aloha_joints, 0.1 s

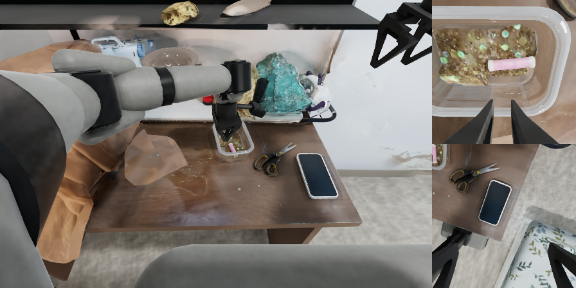R joints -94 57 -62 -83 57 89 -46, 477 -298 339, 13 14 -98, 35 -93 -9, 89. L joints -64 15 -68 -82 0 66 -64, 532 25 72, -1 -1 -100, -98 -19 1, 17. Torso joints 579. Base. Camera 62 58 527, 69 -1 -72, 0 -100 1
[-1.110, 0.265, -1.191, -1.440, 0.002, 1.151, -1.125, 0.19, -1.637, 1.001, -1.088, -1.454, 0.998, 1.549, -0.800, 0.99, 0.579, 0.000, 0.000, 0.000]

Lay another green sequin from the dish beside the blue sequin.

[-1.110, 0.185, -1.186, -1.376, -0.016, 1.166, -1.130, 0.19, -1.637, 1.001, -1.088, -1.454, 0.998, 1.549, -0.800, 0.99, 0.579, 0.000, 0.000, 0.000]
